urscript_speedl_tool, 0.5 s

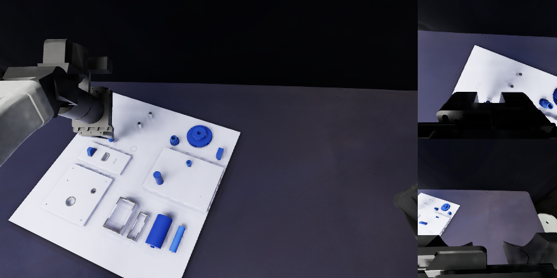R 259 305 94, 2 68 74, 100 0 -3, 73. L -251 501 323, 0 90 44, 100 0 0, 10. Camera 538, -2 85 53, 100 3 0

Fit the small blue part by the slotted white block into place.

speedl(in_tool([0.000, 0.000, 0.000, 0.00, 0.00, 0.00]), a=5) # right
rq_move(2) # right
speedl(in_tool([0.002, 0.000, -0.005, 0.00, 0.01, -0.02]), a=5) # left
rq_move(163) # left
